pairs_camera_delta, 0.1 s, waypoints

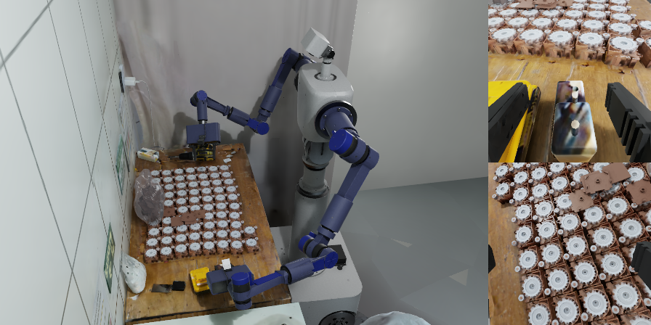R -177 -24 1937, 6 99 -13, -98 9 20, 81. L -76 384 1581, -26 -15 95, 96 -14 24, 47. Camera 1291, 0 -83 -56

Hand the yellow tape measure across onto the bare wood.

R: position x=+1 y=+1 z=+0 rotation rx=+0.2 ry=+0.0 rz=+0.1 grip=+1 | L: position x=+1 y=-28 z=-19 rotation rx=+0.1 ry=+0.0 rz=+0.0 grip=+35
